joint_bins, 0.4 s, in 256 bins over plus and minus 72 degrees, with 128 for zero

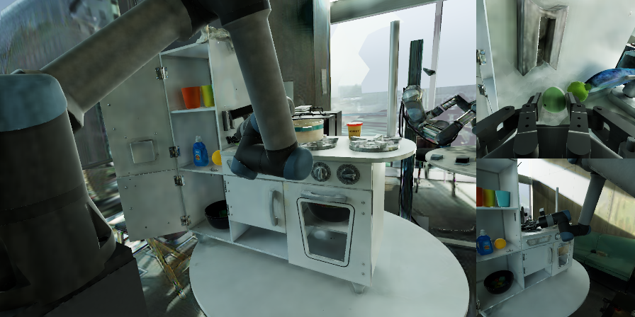R joints -194 -33 106 -218 -29 -42, 689 193 484, 59 75 -29, 81 -57 17, 33. Camera -86 -367 639, 78 58 -23, 57 -81 -10

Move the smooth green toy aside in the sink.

127 129 129 127 129 124 149
